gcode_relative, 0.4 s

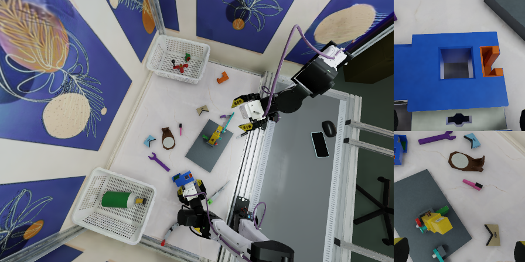R 205 -100 339, 67 35 -65, 62 -74 25, 70. L 300 230 33, 50 -58 -64, -74 -67 2, 85. Camera 293 115 847, 8 -22 -97, -95 -31 -1

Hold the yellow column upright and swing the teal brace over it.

T1 G91 G1 X-4.9 Y-6.2 Z13.4 A-1.6 B1.7 C2.5 S70.1
T2 G91 G1 X-7.3 Y8.0 Z10.0 A0.1 B0.0 C-0.4 S85.8
